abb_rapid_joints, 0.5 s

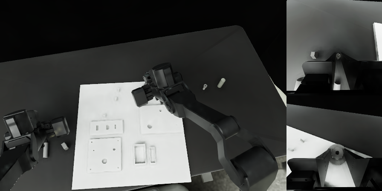R joints 14 127 82 0 1 0, 548 -112 33, 69 17 -70, 23 -97 0, 35. L joints 6 113 61 3 0 0, 474 298 20, 64 7 -76, 10 -100 -1, 10. Camera 154 7 758, 44 -10 -89, -21 -98 0
T_ROB_R: MoveAbsJ [14.2,126.9,82.4,-0.2,0.6,0.4], vmax, fine, tool0;
T_ROB_R: g_MoveTo 35.2;
T_ROB_L: MoveAbsJ [5.6,113.4,60.9,3.0,-0.2,0.4], vmax, fine, tool0;
T_ROB_L: g_MoveTo 9.7;

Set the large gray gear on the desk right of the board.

T_ROB_R: MoveAbsJ [14.1,126.8,82.0,0.5,0.6,0.4], vmax, fine, tool0;
T_ROB_R: g_MoveTo 21.8;
T_ROB_L: g_MoveTo 0.0;
